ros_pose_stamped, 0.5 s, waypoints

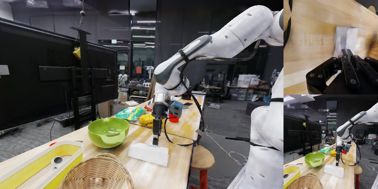R 280 -305 47, 51 38 -77, 63 44 64, 8. Camera 604 17 335, -59 -78 -18, -80 60 3
pose: {position: {x: 0.2799, y: -0.3045, z: 0.0470}, orientation: {x: 0.433, y: 0.835, z: 0.307, w: 0.147}}
gripper: {position: 0.0080}

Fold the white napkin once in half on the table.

pose: {position: {x: 0.2789, y: -0.3161, z: 0.0438}, orientation: {x: 0.423, y: 0.831, z: 0.321, w: 0.162}}
gripper: {position: 0.0000}
